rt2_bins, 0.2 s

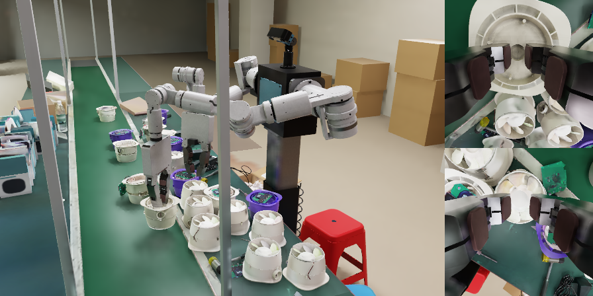R 435 -29 160, 10 10 -99, 57 -82 -3, 40. L 636 147 124, -1 -1 -100, -70 -72 1, 43. Camera 901 1618 908, -32 -88 -34, -94 34 0

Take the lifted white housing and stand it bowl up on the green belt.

0 127 128 125 126 128 129 153 127 127 113 128 127 127 21
